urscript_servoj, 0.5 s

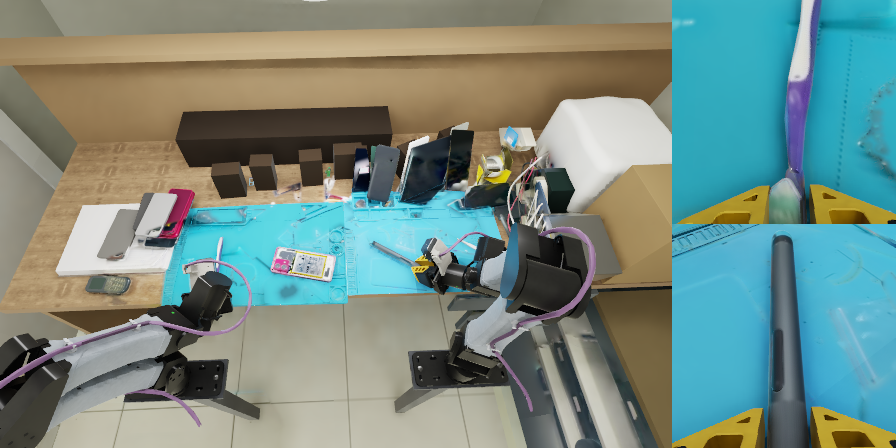R joints -21 94 17 10 -57 -64, 250 -259 13, 50 71 -50, 82 -58 1, 15. L joints -37 58 5 -3 -31 -36, 209 258 13, 70 11 -71, 16 -99 0, 12. Camera -143 -33 850, 54 -2 -84, -4 -100 0
servoj([-0.3725, 1.6448, 0.2913, 0.1819, -0.9996, -1.1140]) # right
rq_move(213) # right
servoj([-0.6436, 1.0043, 0.0890, -0.0484, -0.5393, -0.6365]) # left
rq_move(222) # left

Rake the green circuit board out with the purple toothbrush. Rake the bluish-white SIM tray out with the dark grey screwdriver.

servoj([-0.0290, 1.0634, 0.3888, -0.1227, -0.6069, -0.4900]) # right
rq_move(255) # right
servoj([-0.5314, 1.0351, 0.5665, -0.5923, -0.4029, -0.5975]) # left
rq_move(255) # left
